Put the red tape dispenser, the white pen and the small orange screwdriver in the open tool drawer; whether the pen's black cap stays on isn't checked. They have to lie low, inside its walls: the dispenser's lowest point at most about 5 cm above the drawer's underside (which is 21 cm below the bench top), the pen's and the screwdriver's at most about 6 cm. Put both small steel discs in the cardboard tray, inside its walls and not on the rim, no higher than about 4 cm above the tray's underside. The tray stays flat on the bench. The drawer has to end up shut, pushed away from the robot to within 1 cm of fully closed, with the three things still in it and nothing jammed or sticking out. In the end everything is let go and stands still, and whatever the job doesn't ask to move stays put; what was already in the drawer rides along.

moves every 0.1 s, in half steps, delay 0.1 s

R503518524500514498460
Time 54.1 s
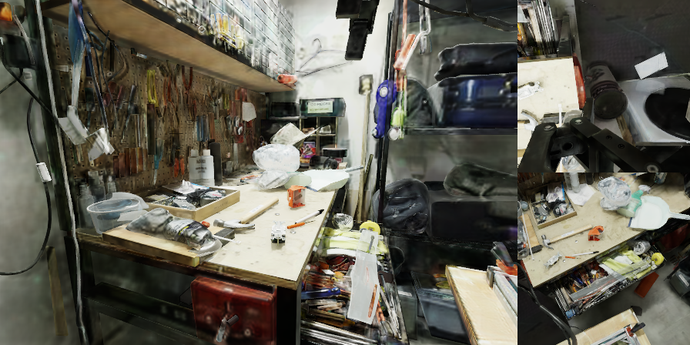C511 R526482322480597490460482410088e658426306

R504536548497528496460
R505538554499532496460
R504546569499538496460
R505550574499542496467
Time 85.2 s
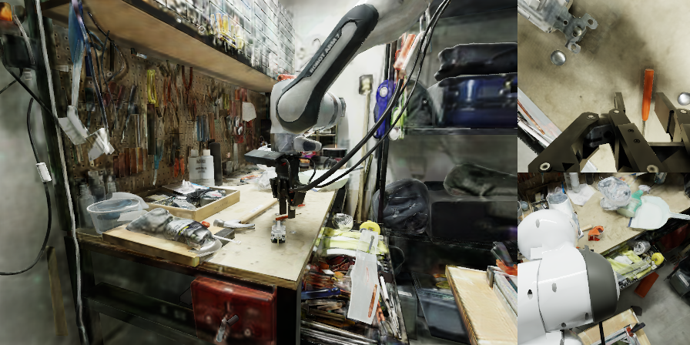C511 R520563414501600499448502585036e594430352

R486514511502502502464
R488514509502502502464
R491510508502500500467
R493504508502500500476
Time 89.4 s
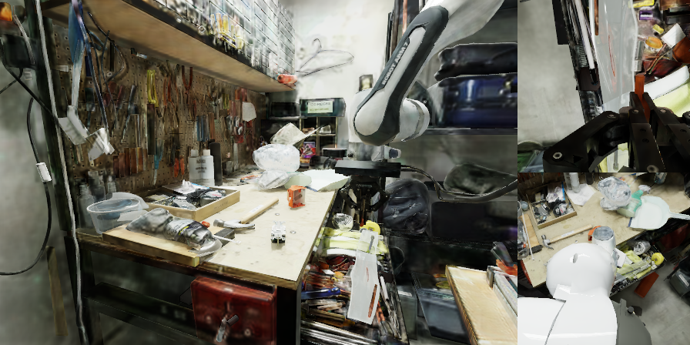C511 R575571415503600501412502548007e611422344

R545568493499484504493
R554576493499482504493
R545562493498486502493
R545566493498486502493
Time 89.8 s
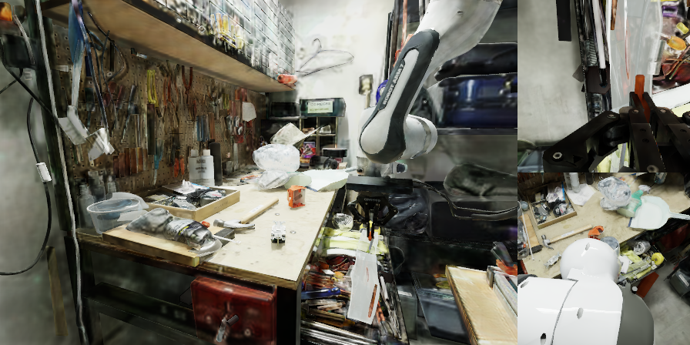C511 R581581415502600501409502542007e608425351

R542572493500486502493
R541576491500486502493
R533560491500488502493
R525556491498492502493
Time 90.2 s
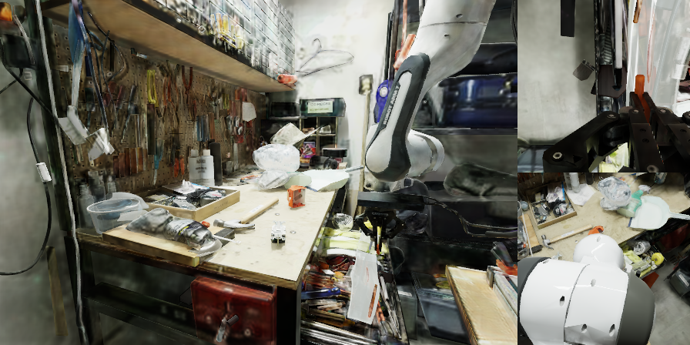C511 R586591415503600501407502537007e605430359

R515548493499496504493
R511542496
R508530498
R506528501
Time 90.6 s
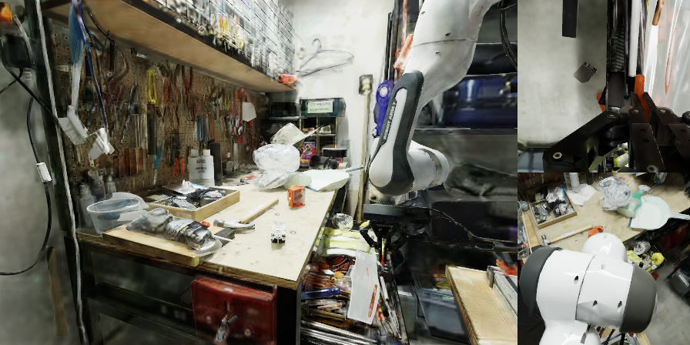C511 R588598414502600500407502536007e603434365

R502524502
R502522502
R502522500
R504522499
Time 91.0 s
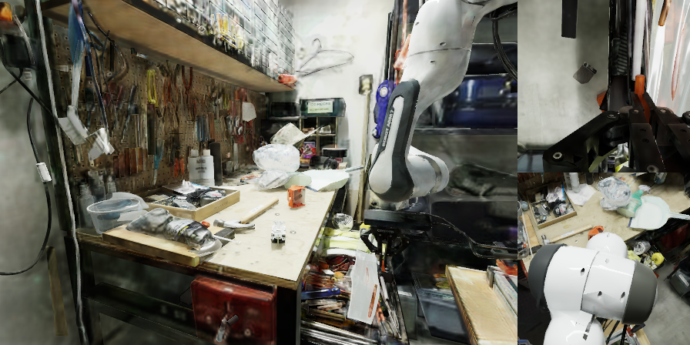C511 R589601414502600500407502536007e602436368

R504522501
R504522501
R502516502
R502508502
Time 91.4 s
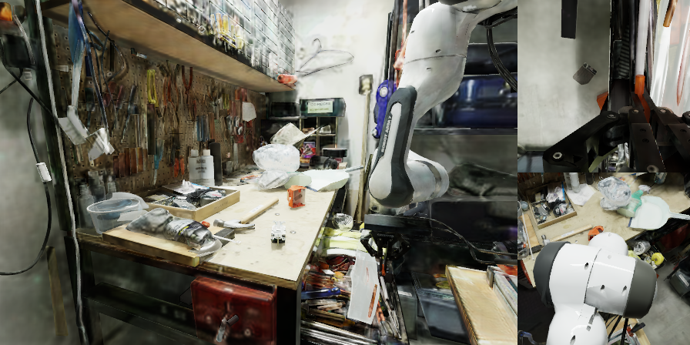C511 R589604414502600500407502536007e602438370

hold
hold
hold
R502498500500498502514
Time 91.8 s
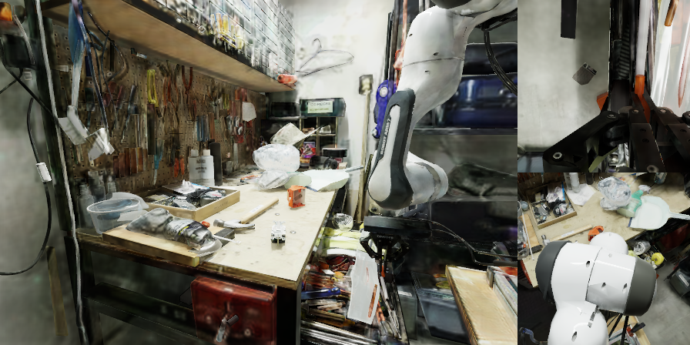C511 R589605414502600500407502536007e601439371

R504500499500498502509
R502500498500498500509
hold
R501500496
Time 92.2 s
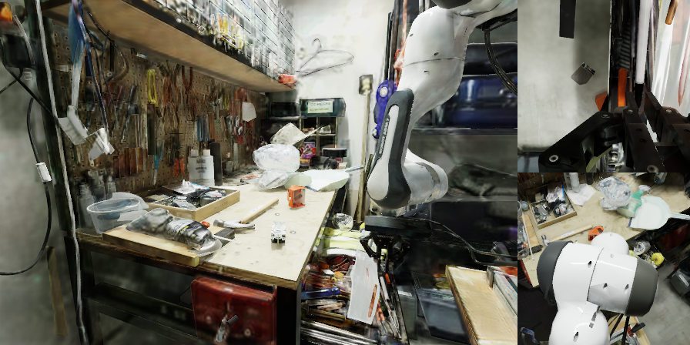C511 R589605414501600501406501535016e602439371

R501500496
R501500496
R501500496
hold
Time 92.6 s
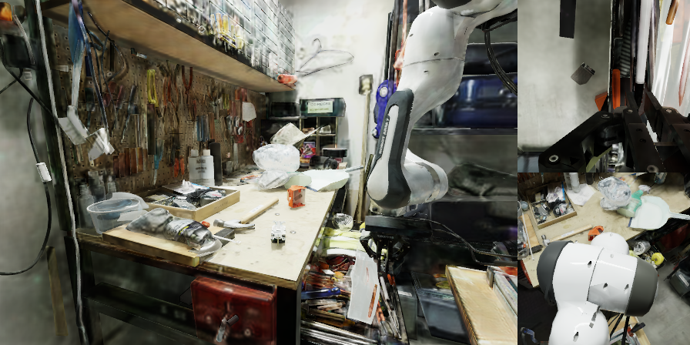C511 R589605414501600500406501535016e602439371

hold
R493454497
R485408497
R463370489500488500500
R445344479498476500500
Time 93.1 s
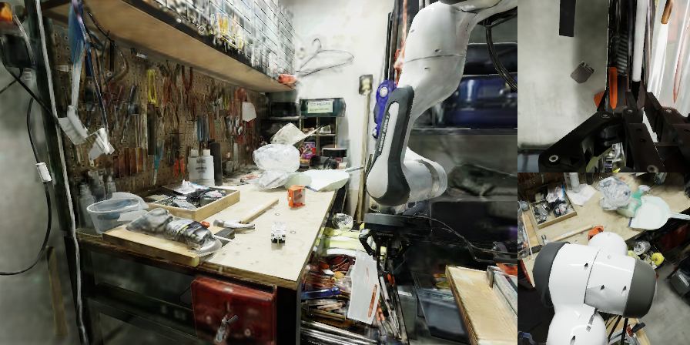C511 R587599415502600501406501533016e603435365

R427338464498468502500
R426342456498460500500
R429350453500458498500
R429358453500456498500
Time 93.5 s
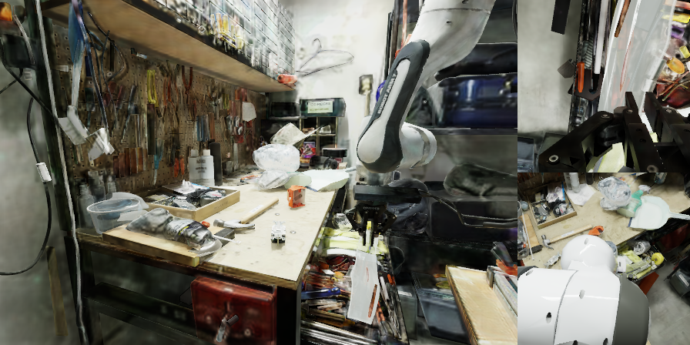C511 R573579412499600501401499516016e607425348

R428362456500456498500
R428364458500456498500
R427380464499456496514
R426396470501454496514
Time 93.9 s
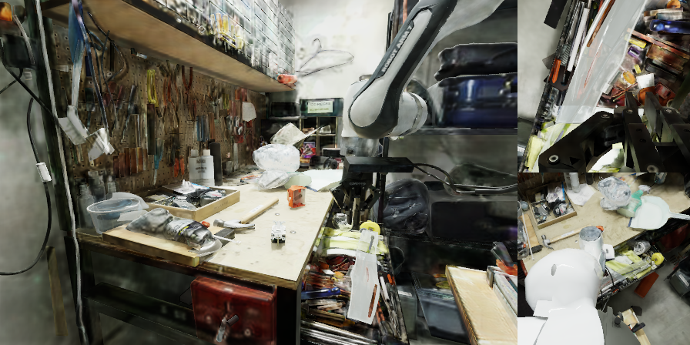C511 R559561405498600500400498493019e613419335

R443426479501452496511
R461452488501448496500
R476470495499448494500
R483478497499448494500
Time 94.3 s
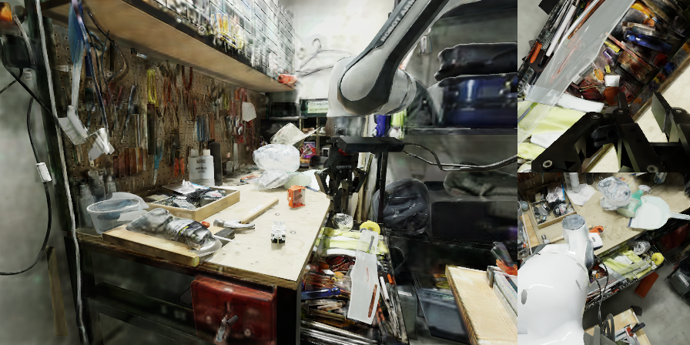C511 R550553401498600501405498468030e616418329

R482480500499448494500
R477480499501448496500
R473482499499446496500
R471486500499446496500
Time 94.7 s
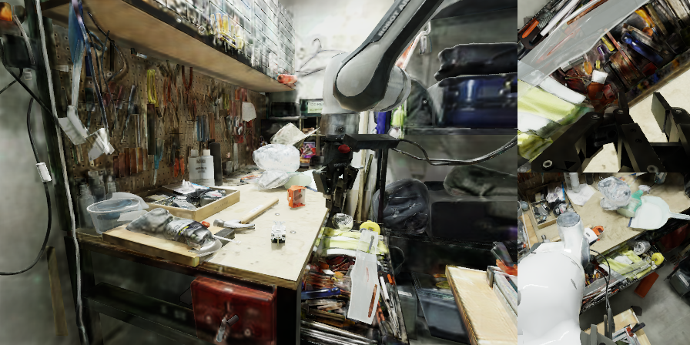C511 R547551399498600501418499443030e616418329

R471488500499446494500
R469492500499448494500
R467494501499448494500
R467494501499448496500
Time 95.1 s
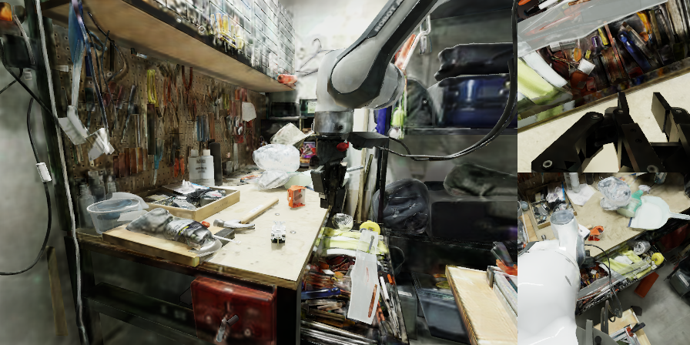C511 R542551398498600501437499423030e615418330

R467494501499448496500
R467494501499448494500
R465494501499448494500
R465494501499448494500
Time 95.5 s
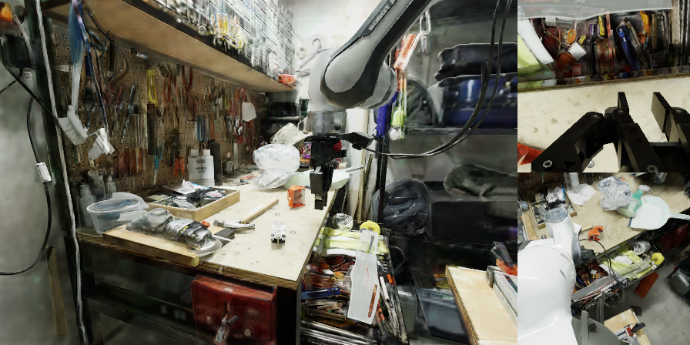C511 R537551396498600501460500408030e613419331

R465496501499448496500
R465496501499446496500
R465498501499446496500
R465498501499448496500
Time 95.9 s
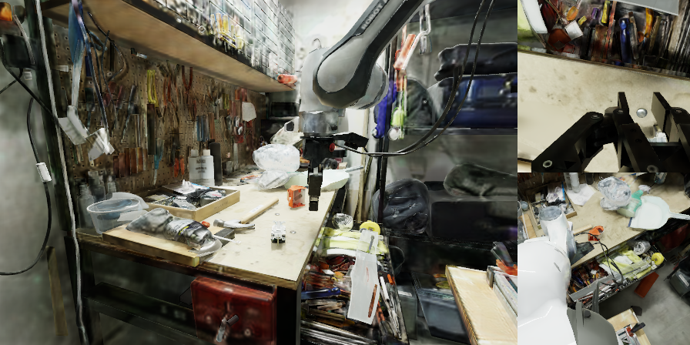C511 R533551394498600501487500401030e610419332

R461500500499462496500
R461502498499476496500
R461504500499488496500
R465504501499492496500
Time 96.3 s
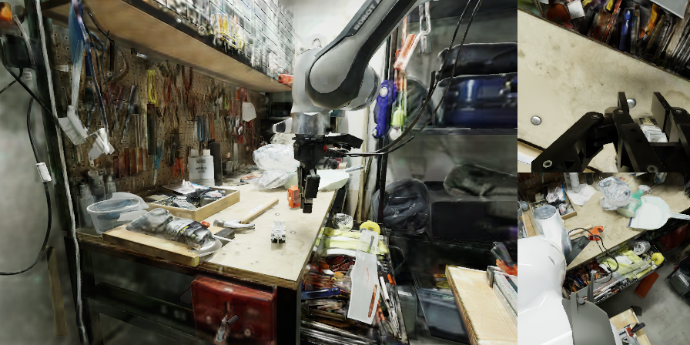C511 R528552393498600500503501400030e608420333

R470502504499496496500
R475502507
R475500507499498496500
R477500507
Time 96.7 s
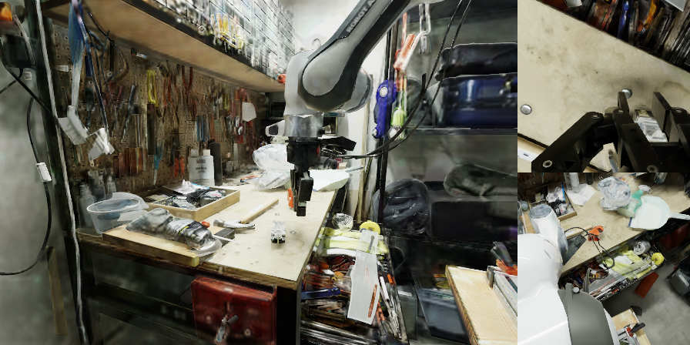C511 R524553391498600500505500400030e605421335

R477500507499498496500
R483498508
R488496509
R492494510
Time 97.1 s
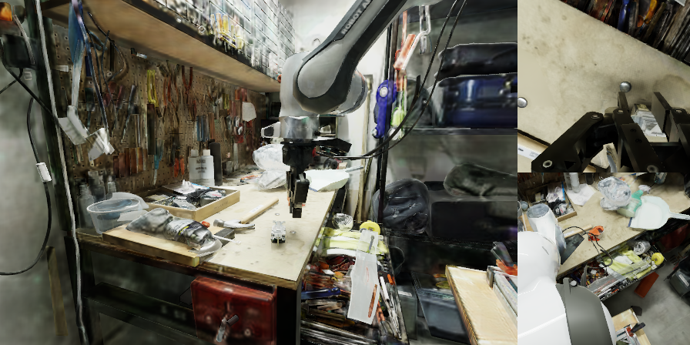C511 R522554391498600500507500400030e604421336

R494494509
R496492509
R496494509
R498496509
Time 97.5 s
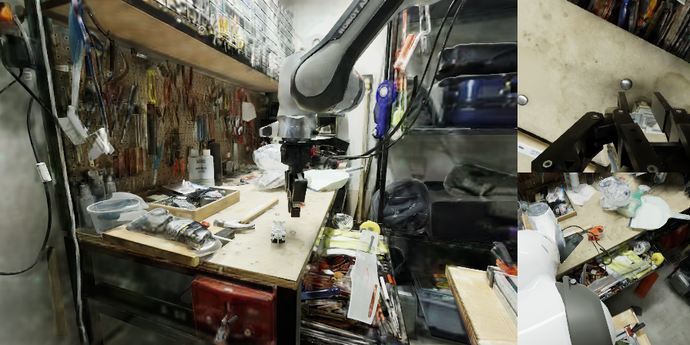C511 R521553391499600499507499400030e603422336

R501500506
R503502504
R505502503
R505500503
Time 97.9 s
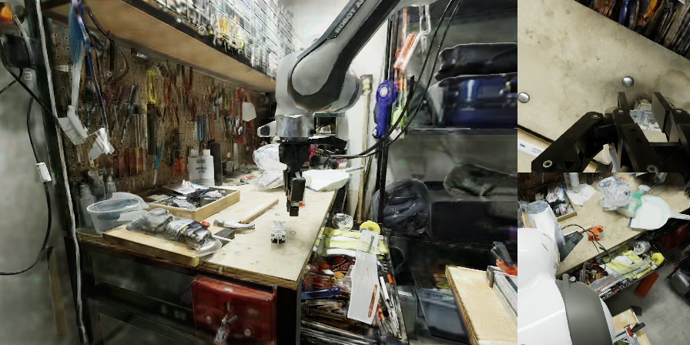C511 R521553392499600499507499400030e603422336

R503498504
R502498502
hold
hold
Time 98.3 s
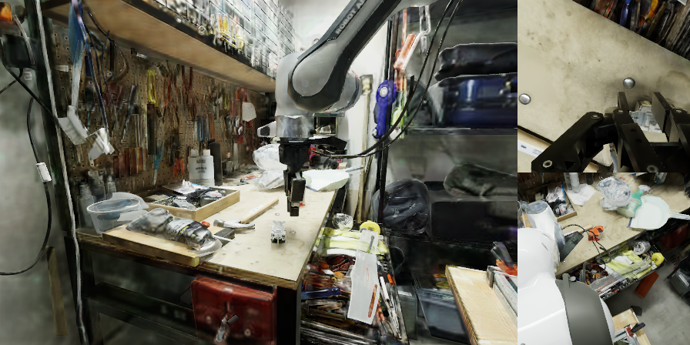C511 R521553392500600500507500400030e603422337

hold
R505514503
R507528505
R507542503
R503548504
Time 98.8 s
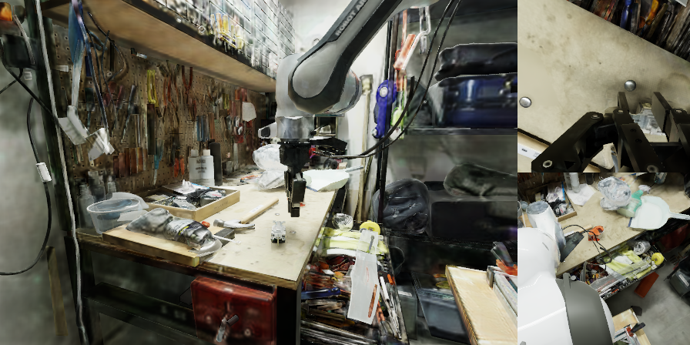C511 R522555392501600499506499400030e602422337

R498548502
R498542502
R498532502
R498528502
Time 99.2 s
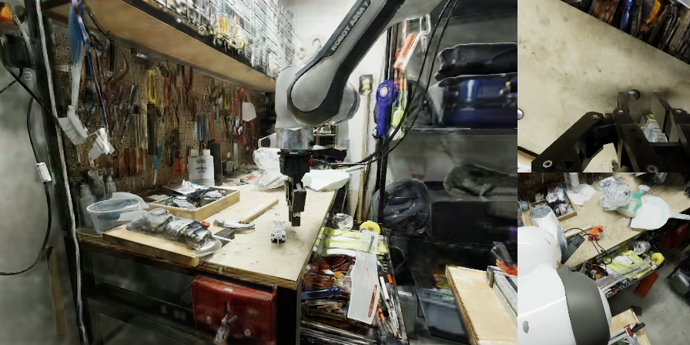C511 R522560393502600498506498400030e599424340

R498524500
R498522500
R500518500
R500516500
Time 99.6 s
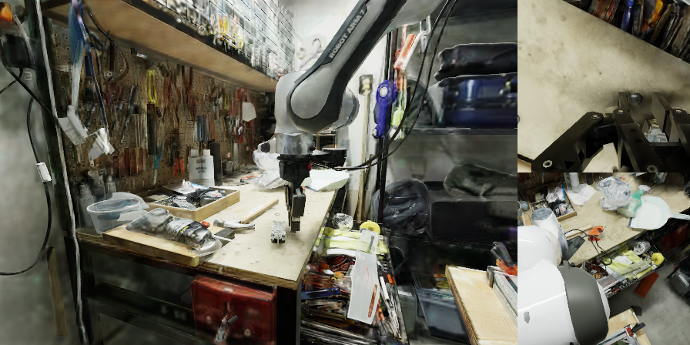C511 R522563393502600498506498400030e597424341

R500514500
R500512500
R500512500
R500512500
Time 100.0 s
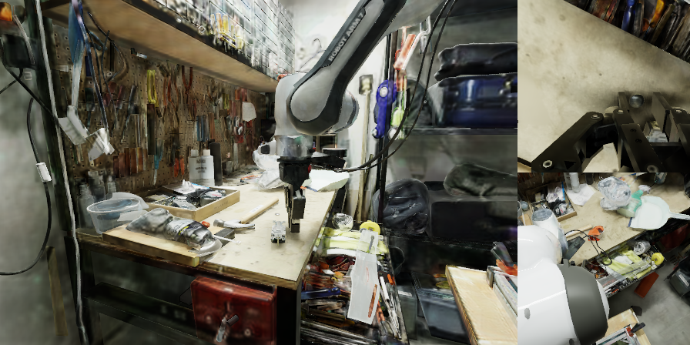C511 R522564393502600498506498400030e597425341

R500512500
R500510500
R500510500
R500508500
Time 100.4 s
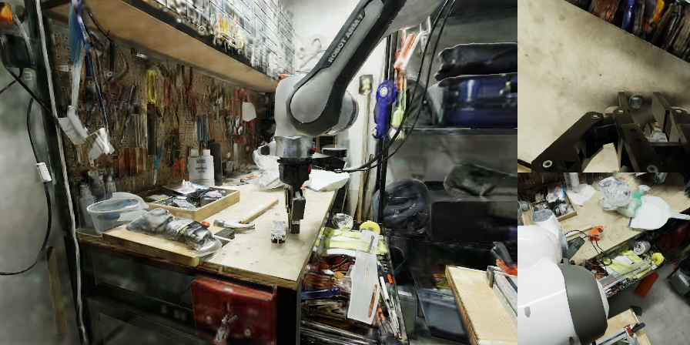C511 R522564393502600498506498400030e597425341

R500508500
R502506500
R504504499
hold
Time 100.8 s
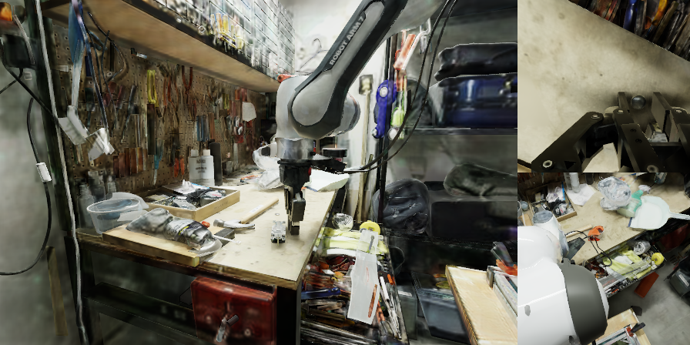C511 R521565393500600500506500400030e597425341

hold
R504500499
R504500497500500500470
R504500497500500500470
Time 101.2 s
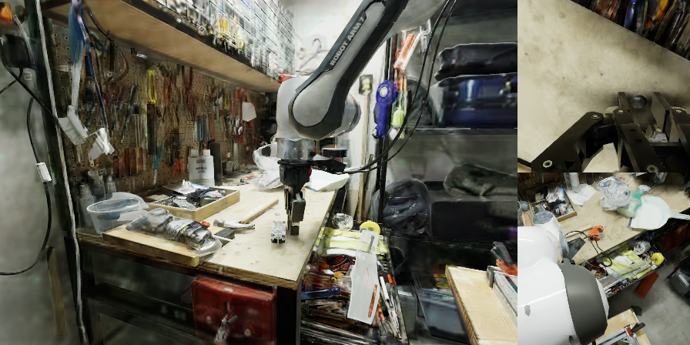C511 R521565393499600500506500400027e597425341

R505500497500500500473
R505502495500500498483
R505502495500500498486
R505502495500500498486
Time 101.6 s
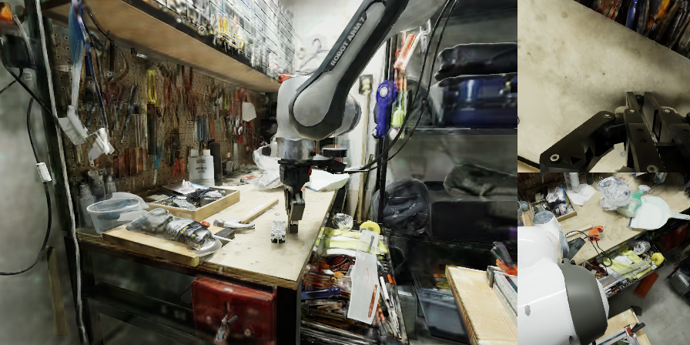C511 R521565393499600500506501400014e597425341

R505502495500500498486
R505502495
R505502495
R505502495
R505502495
R505502495
R505470495
R505438495
R501408496
R496384499
R468398515500508502490
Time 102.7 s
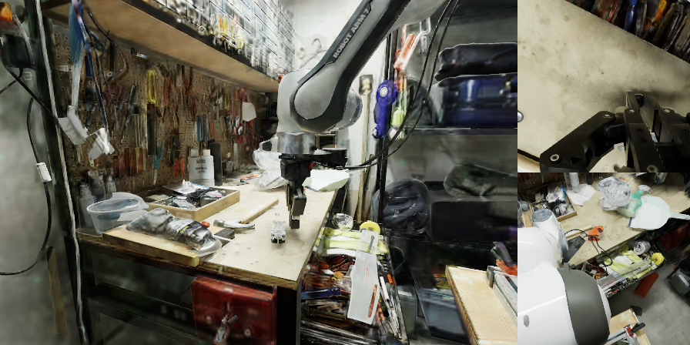C511 R522558393500600500506500400014e600423339

R441422529501514504490
R422450537499520506490
R407474542497522507490
R397488546497522505490
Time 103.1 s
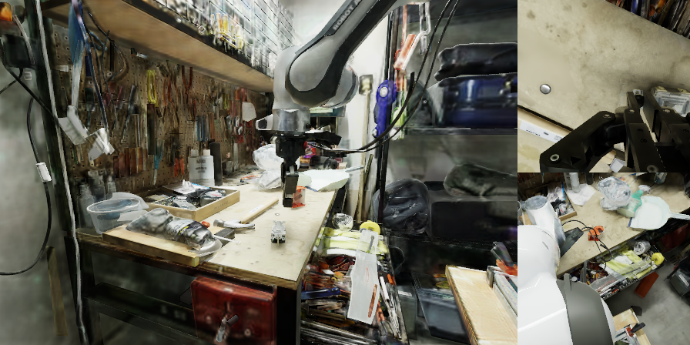C511 R516548398496600503499503400014e601423338

R391496547495524505490
R385498548495524505490
R385498548495524505490
R385496548495524505490
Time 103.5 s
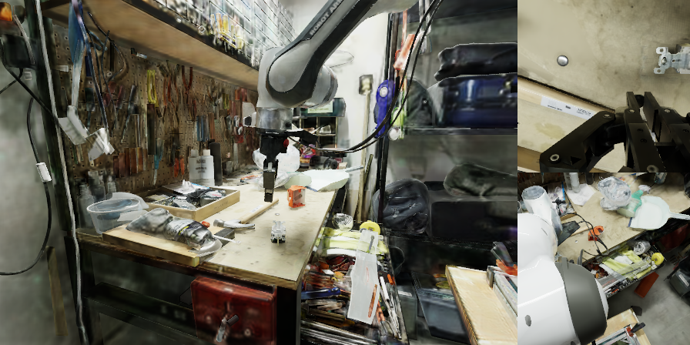C511 R503548405493600505487504401014e594426343

R386496550495524507490
R386494550495524507490
R388494552495524507490
R388496552495524507490
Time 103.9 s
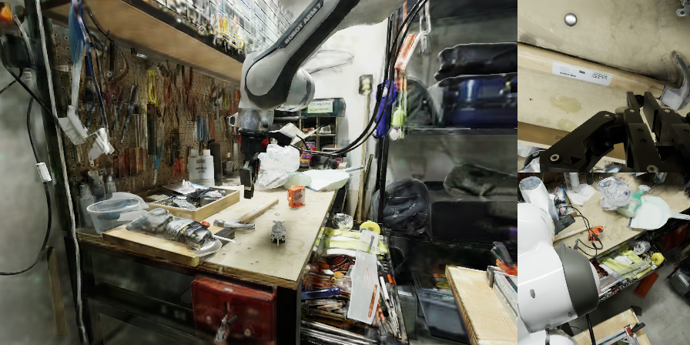C511 R490547412489599507476504403014e587432348

R386496550495524507490
R388496550495524505490
R385496548495524505490
R386496550495524507490
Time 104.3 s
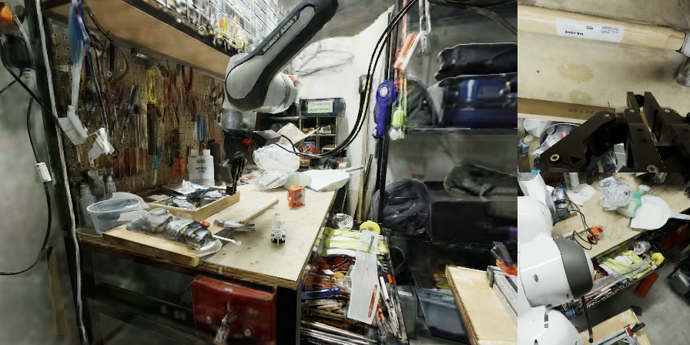C511 R478547420486599509465503406014e579439352

R386498550497524507490
R386506550495524507490
R385512548495524507490
R393516545495522507490
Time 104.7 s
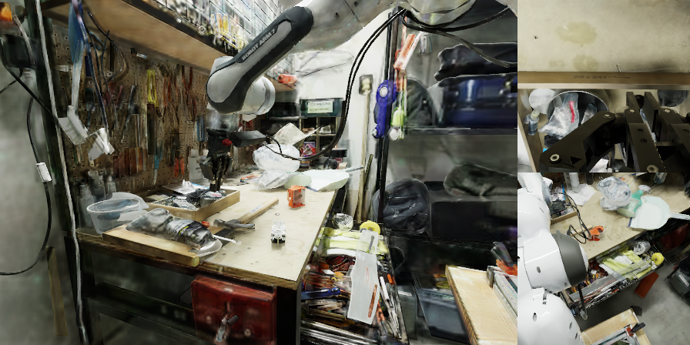C511 R465547427484598511454503411014e571448356

R414536530495516505490
R438548517496510503490
R456552505496506501490
R465536501
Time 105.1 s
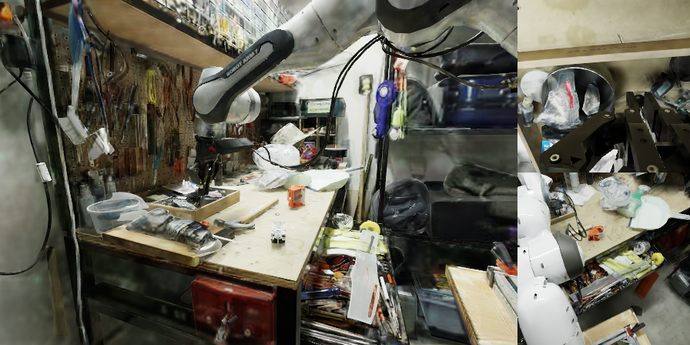C511 R458553431483598512449502414014e566457359

R469526498
R473520499
R475518497
R477518497
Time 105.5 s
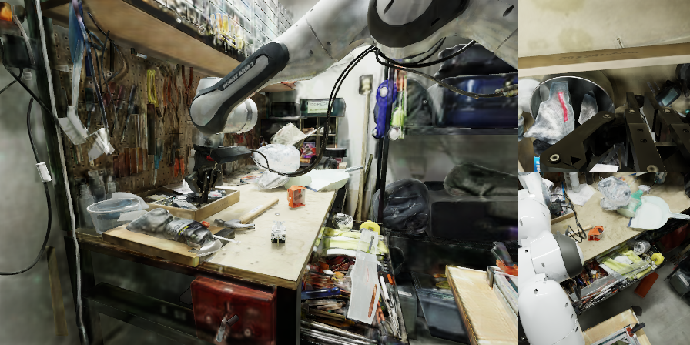C511 R457558431484598512448502414014e564461360

R475518497
R477518497
R477518497
R477516497
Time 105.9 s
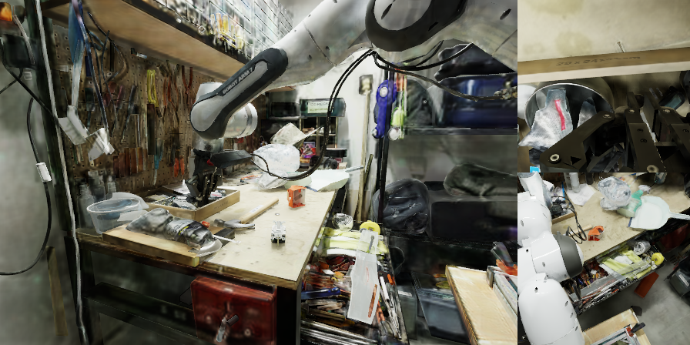C511 R457561431484598512448502414014e563462360

R477510497
R477504497
R477500497
R477498497
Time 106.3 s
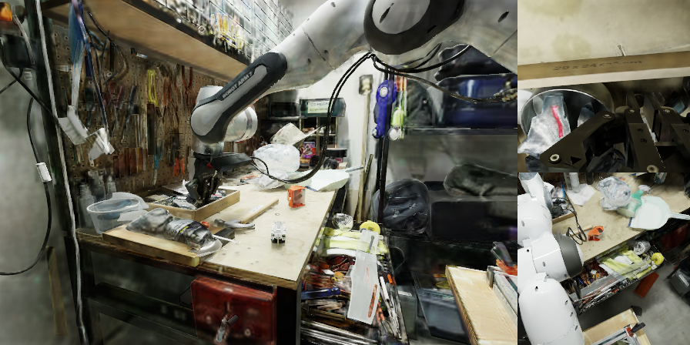C511 R457562431484598512448502415014e562463360

R479500498
R485502499
R494502499
hold
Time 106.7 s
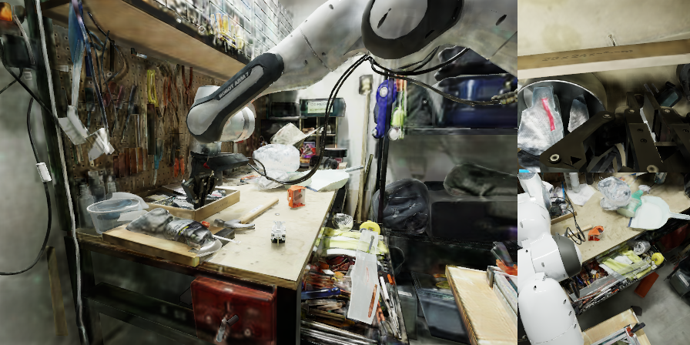C511 R454562431482598512447501415014e562465360

hold
R506498499
R505498497
R505498497
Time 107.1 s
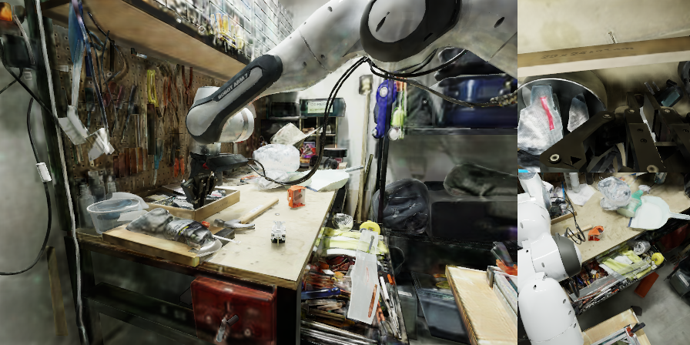C511 R454562431482598512447501415014e561465360

R505498497
R504498497
R504498497
hold
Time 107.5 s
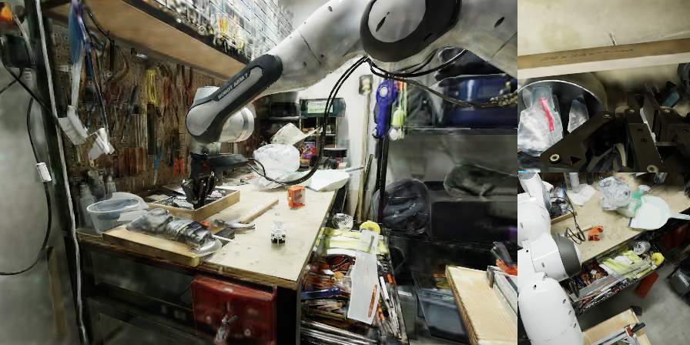C511 R454562431483598512448501415014e561465360

hold
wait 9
R502500500498500500514
R502502500498500500511
R502502500498500500511
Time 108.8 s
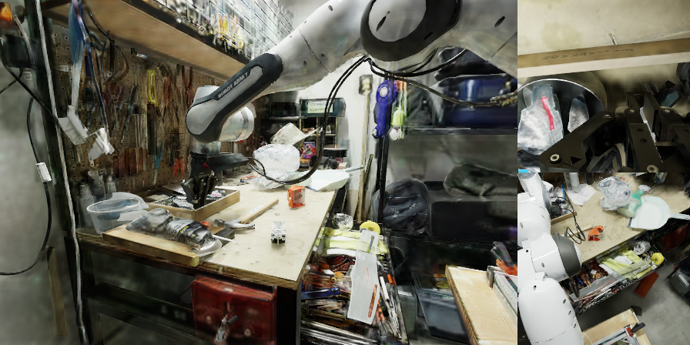C511 R454562431483598511448501415021e561465360

hold
hold
hold
hold
hold
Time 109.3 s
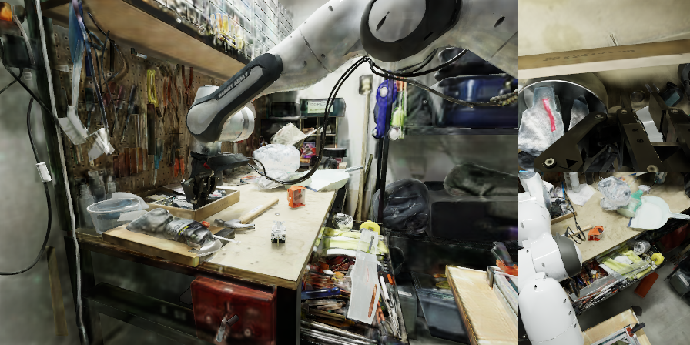C511 R454562431483598511448500415025e561465361

hold
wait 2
R504458499
R506416499499500496500
R534396495496500493505
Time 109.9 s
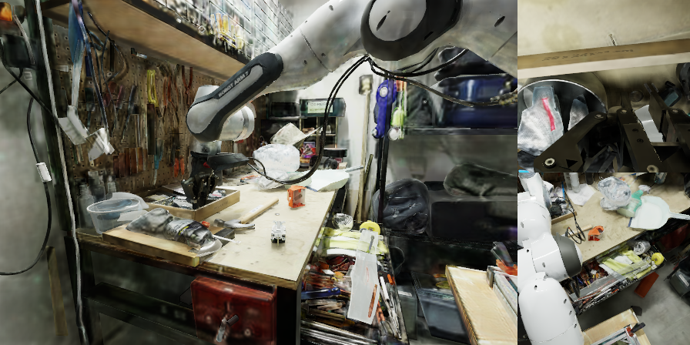C511 R454559431483598510448500415025e563463360

R560392494494500491505
R582430493496500491500
R598470492496500491500
R601502487496500491500
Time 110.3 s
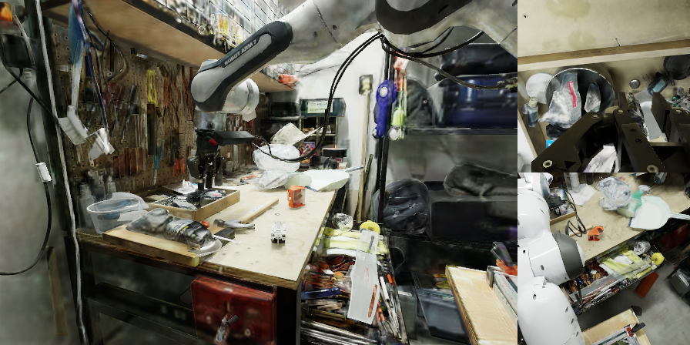C511 R463545430487599507448500415030e568454359

R605514484496500491500
R603514487496500493500
R598508490499500494500
R596504492499502496500
